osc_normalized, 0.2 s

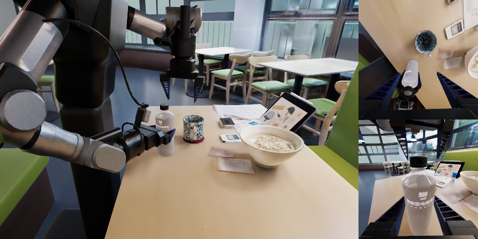R 225 -37 102, 58 82 0, 82 -58 0, 67. L 285 18 198, -1 0 -100, 93 -36 0, 103. Camera 254 -821 468, 2 92 -39, 100 -3 0

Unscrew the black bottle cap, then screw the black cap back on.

[0.000, 0.000, 0.000, 0.000, 0.000, 0.000, 0.50, -0.136, -0.130, 0.119, -0.002, 0.004, -0.391, -1.00]
